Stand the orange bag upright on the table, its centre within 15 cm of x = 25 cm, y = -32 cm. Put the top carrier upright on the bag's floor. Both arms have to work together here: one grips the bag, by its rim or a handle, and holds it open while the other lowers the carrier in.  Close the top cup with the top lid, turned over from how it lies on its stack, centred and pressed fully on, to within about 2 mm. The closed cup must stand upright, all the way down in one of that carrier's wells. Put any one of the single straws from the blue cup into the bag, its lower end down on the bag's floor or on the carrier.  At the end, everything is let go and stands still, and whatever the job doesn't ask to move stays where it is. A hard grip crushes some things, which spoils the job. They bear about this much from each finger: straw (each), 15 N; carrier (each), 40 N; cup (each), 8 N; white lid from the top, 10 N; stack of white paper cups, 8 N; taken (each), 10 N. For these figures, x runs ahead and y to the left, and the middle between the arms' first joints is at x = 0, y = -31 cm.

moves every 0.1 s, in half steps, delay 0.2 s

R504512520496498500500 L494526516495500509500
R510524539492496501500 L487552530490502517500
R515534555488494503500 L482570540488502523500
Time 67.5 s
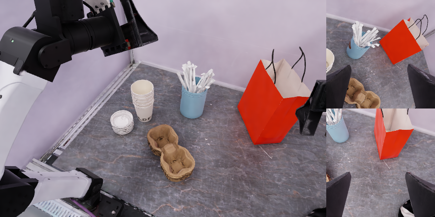C548 R582580323509533594599493493086 L485568370560520577575453454086

R514536564488492503460 L482582545485504526460
R506534571488488503460 L485584541486508528460
R503526568493486503460 L485576537488510527460
R504514566497488503481 L483574537488510527474
R507504567502488504486 L484578539488512527479
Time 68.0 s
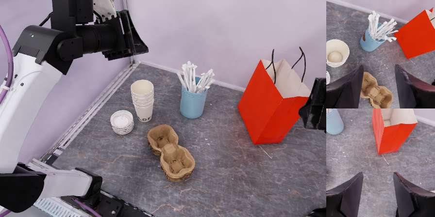C548 R586590332508546589600493495046 L481581378554535576582459460046

R507498567503488503495 L483576537488512527489
R511500571503488503500 L481580538488510527500
R511500571502488504500 L481578538488510527500
R510498570502490504500 L481574538488510527500
R511500571502490504500 L479576542488508527500
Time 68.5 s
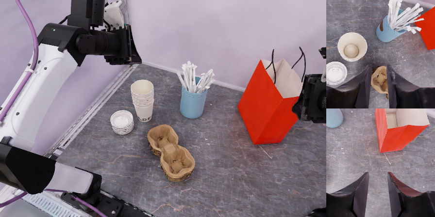C548 R588599343503554584600495500031 L478596386549551571587470462023

R511504571501490502500 L477578542488508527500
R513504566501490502500 L474574541488506527500
R514506568499490503500 L470576543488504529500
R513508566499490503500 L469576544488504529500
R513506562497490503500 L470572541488504529500
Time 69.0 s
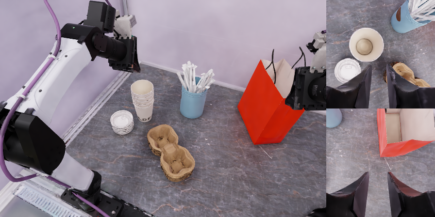C548 R591605355498560580600497505031 L475610394543565563590479461023

R509504542499492503500 L474550531492502523500
R507504532497492503500 L477540527495502519500
R506500524497494503500 L478528525498502516500
R506496525499494503500 L480524524497502514500
R506500524 L482524523497500512500
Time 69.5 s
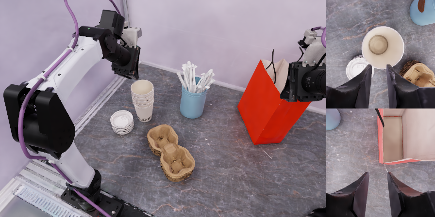C548 R593609365494563577600499509031 L472623400534575557591489460023

R505504517496496502500 L483518522498500512500
R504500516 L484508520501500508500
R506494515 L486502519503502507500
R505496513501496502500 L487502521503502507500
R507496512 L488504523501500508500
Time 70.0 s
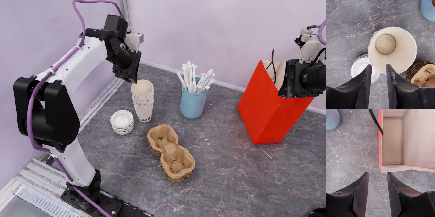C548 R594611369492565575599499511031 L470629403529579553591493460023

R505494513501496502500 L490502522502500506500
R504492509 L491494519
R502490506 L494484516505500502500
R502488504 L493480514507500501500
R503488501 L493480514507500501500
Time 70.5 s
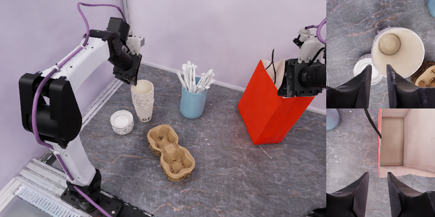C548 R594613371491566574599500512031 L469632404527582551592495460023

R503488503 L494484511
R503490503 L497490508
R501494502 L499496503
hold
hold
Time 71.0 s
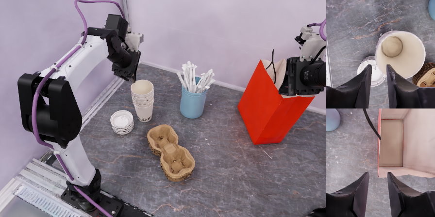C548 R595611372490565575599500513031 L468630406526580554592497460023

hold
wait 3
R500512520500506500500 L501520508
R498528540500510500500 L502538519
R499542548500510500500 L502548521
R500548550502512499500 L502556519
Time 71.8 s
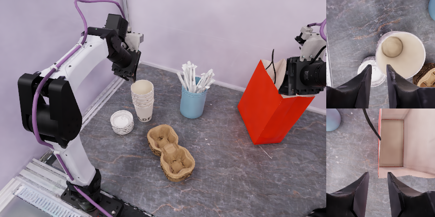C548 R595612372490566575599500513031 L468630406526580554592497460023

R496542543504510498500 L502556510
R495540535506508499500 L501548506
R496530526506506499500 L501534506
R497522519506506498500 L501520506
R497504514506506498500 L501510506
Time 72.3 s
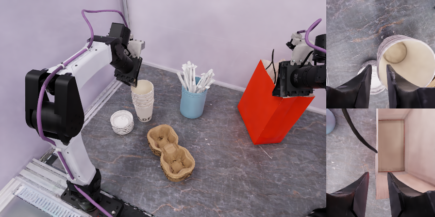C548 R595620378492567573599501510031 L468639408526581552592497460023

R497498512506506499500 L502508504
R496500510504504500469 L500510500502498499484
R495500509504504500469 L499510498500498500484
R494502507504504498481 L498510496499498498489
R497502503 L501504497
